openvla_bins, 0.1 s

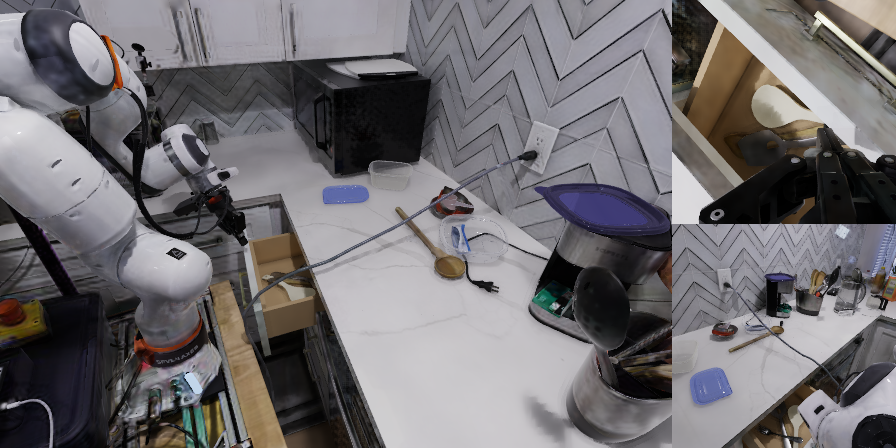R -267 50 949, 44 86 26, -69 14 71, 1. Camera 582, -1 -82 -57

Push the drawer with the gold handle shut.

118 128 127 127 123 134 0
